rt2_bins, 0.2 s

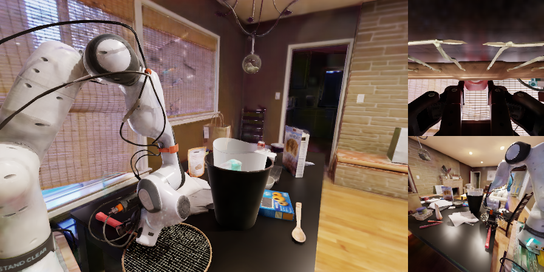R 277 102 18, -24 83 -50, -96 -27 0, 26. Camera 0 -607 532, 70 68 -21, 70 -72 1

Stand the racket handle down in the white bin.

0 131 124 147 128 132 126 255
